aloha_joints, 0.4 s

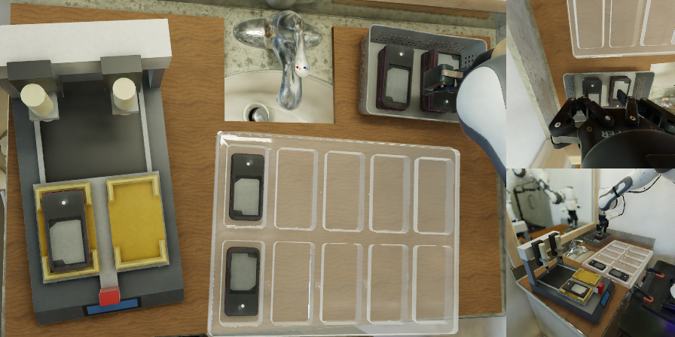R joints -42 45 25 -89 -24 130 -8, 653 -269 95, 1 -2 -100, 4 100 -2, 69. Camera 435 236 868, 8 -23 -97, 6 -97 23
[-0.740, 0.779, 0.431, -1.562, -0.425, 2.275, -0.131, 0.79]

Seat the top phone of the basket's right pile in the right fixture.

[-0.714, 0.900, 0.428, -1.356, -0.413, 2.171, -0.195, 0.79]
